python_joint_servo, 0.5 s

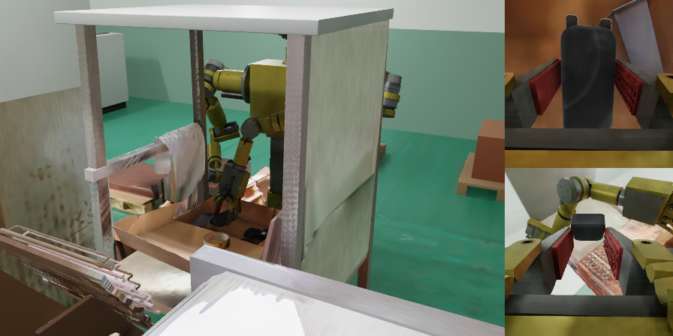R joints -129 86 -121 102 149 -55 68, 265 -70 199, 59 64 49, 70 -11 -71, 32. L joints -22 107 -157 63 61 59 -63, 518 -26 73, 14 -25 -96, -19 -96 22, 51. Camera 1910 835 863, -83 -44 -34, -47 88 0
right.servo_j([-2.257, 1.494, -2.118, 1.777, 2.602, -0.957, 1.188])
right.gripper.move(0.032)
left.servo_j([-0.380, 1.875, -2.746, 1.101, 1.065, 1.033, -1.106])
left.gripper.move(0.051)

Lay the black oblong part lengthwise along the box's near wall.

right.servo_j([-2.258, 1.492, -2.117, 1.775, 2.602, -0.953, 1.190])
right.gripper.move(0.000)
left.servo_j([-0.359, 1.802, -2.757, 1.035, 0.807, 1.131, -0.294])
left.gripper.move(0.009)
